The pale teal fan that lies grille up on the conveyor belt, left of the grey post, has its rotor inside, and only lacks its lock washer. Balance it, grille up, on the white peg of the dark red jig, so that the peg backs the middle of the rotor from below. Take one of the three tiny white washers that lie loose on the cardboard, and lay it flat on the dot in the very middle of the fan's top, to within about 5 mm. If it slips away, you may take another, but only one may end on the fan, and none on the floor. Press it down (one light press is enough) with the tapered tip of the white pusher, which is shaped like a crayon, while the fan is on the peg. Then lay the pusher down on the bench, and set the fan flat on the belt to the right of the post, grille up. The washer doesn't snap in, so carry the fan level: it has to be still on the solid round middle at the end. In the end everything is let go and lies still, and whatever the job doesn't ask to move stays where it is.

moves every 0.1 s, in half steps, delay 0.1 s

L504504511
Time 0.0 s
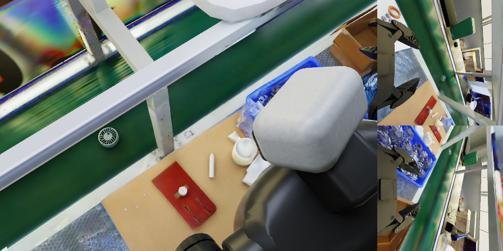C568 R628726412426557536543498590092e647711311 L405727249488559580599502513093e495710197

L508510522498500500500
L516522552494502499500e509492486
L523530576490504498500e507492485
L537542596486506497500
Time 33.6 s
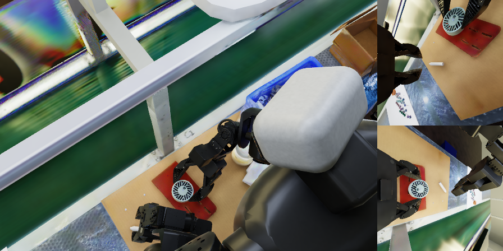C568 R496770303446571454435500576063e614722325 L464763279458591506485500401034e448678210

hold
hold
R500488500
R502476500
R506460509502502502490
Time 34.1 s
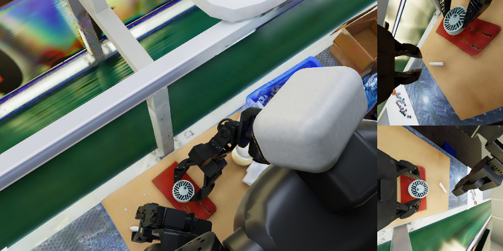C568 R496769303447571454436502577063e614722325 L464763279458591506485500401034e448678210

R514452519502506502490
R543460550500518502490
R568472574500526502490
R575484589500530500490
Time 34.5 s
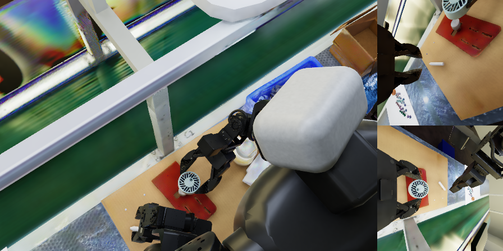C568 R503761309443571458442501581063e620721325 L464763279458591506485500401034e448678210

R569484592500532502490
R543492599500534502490
R520500600498534500490
R488506604498534500490
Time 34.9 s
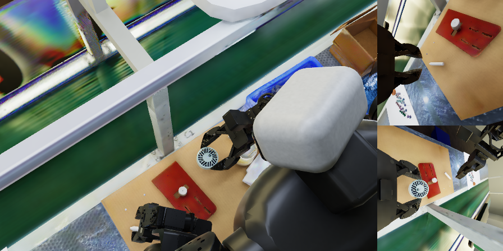C568 R514760328435570472462502592063e632718321 L464763279458591506485500401034e448678210

R467512608500532500490
R445514609500532502490
R432516612500532502490
R426518611500532502490
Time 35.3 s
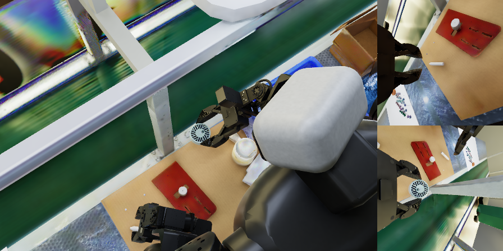C568 R507764349430571487484503599063e623721320 L464763279458591506485500401034e448678210

R425516613502532502490
R431518604500530502490
R437518597500530500490
R452522574500522500490e447494530
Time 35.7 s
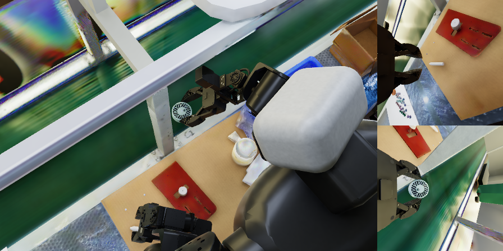C568 R492769370429570502507504600063e606723323 L464763279458591506485500401034e448678210

R465526552500512502490e472490535
R480540539
R484550525
R490544516
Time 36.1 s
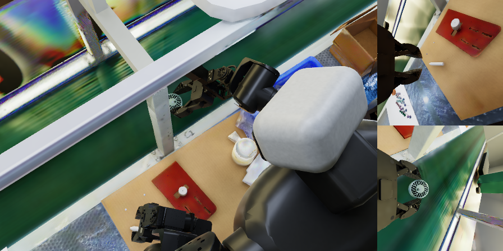C568 R486776380429570507514504599063e599722327 L464763279458591506485500401034e448678210

R495534513e503492525
R494518511e510492531
R500512510
R495502503
